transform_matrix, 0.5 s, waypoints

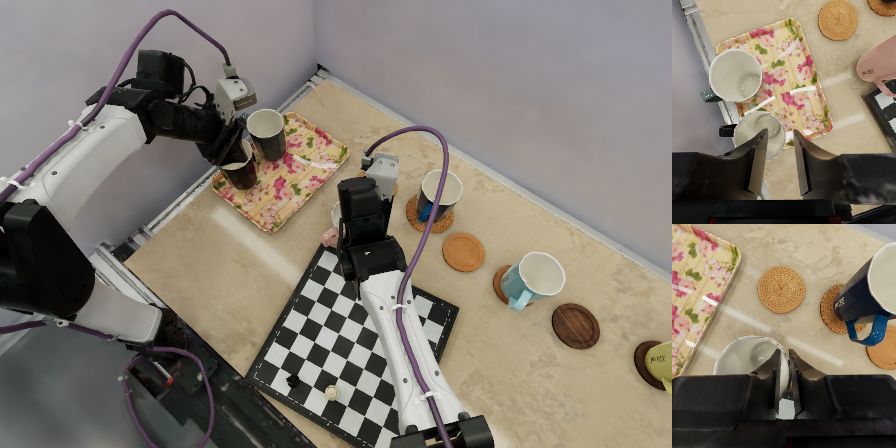R 439 151 101, 72 33 -61, 43 -90 3, 12. L 365 430 163, 66 -25 -71, -34 -94 2, 34. Camera 142 -1 762, 32 27 -91, 62 -78 -1
right matrix: 0.543 0.432 0.720 0.439 0.285 -0.901 0.326 0.151 0.790 0.028 -0.613 0.101; gripper: 0.012
left matrix: 0.671 -0.343 0.658 0.365 -0.232 -0.939 -0.253 0.430 0.704 0.017 -0.710 0.163; gripper: 0.034

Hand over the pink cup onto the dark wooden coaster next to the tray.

right matrix: 0.518 0.433 0.738 0.445 0.260 -0.901 0.346 0.143 0.815 0.013 -0.579 0.163; gripper: 0.000
left matrix: 0.672 -0.343 0.656 0.365 -0.231 -0.939 -0.254 0.430 0.703 0.019 -0.711 0.163
